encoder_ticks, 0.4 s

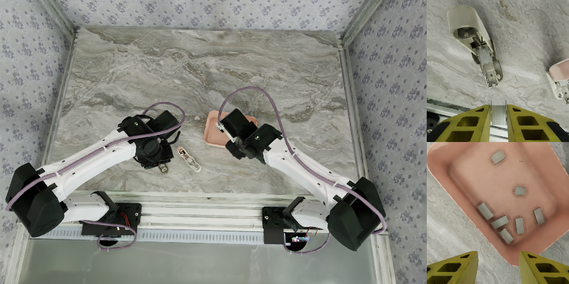R joints 43 80 56 -48 8 -2, 231 -119 100, 31 10 -94, 68 -71 15, 34. L joints -45 83 58 -65 3 -64, 165 135 90, -3 -4 -100, 35 -94 2, 11. Camera -31 -37 909, 31 0 -95, 3 -100 0
2540,2961,2680,1506,2140,2020,34,1531,2992,2710,1309,2082,1322,11

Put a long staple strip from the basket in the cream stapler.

2398,3277,2977,1286,2133,1710,25,1574,2938,2577,1451,2088,1211,0
